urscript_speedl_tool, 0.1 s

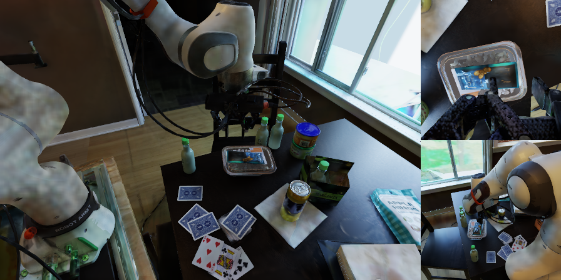R 62 408 496, 5 100 -1, -98 5 20, 46. Camera 629, -2 65 76, 100 3 0

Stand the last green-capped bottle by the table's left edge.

speedl(in_tool([0.015, -0.147, 0.001, 0.00, 0.00, 0.00]), a=5)
rq_move(123)
